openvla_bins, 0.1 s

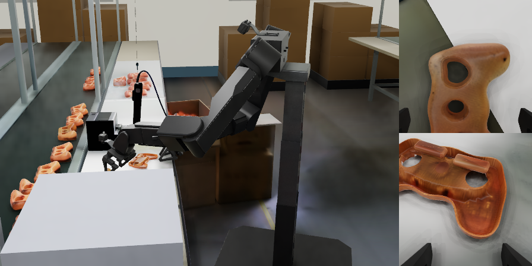R -162 101 2013, -81 56 17, -3 -34 94, 55. L -326 136 1793, -40 78 48, 41 -31 86, 89. Base. Camera 797, 0 -94 -34

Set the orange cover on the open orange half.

126 128 127 128 127 129 142 128 128 128 128 128 128 230 128 128 128
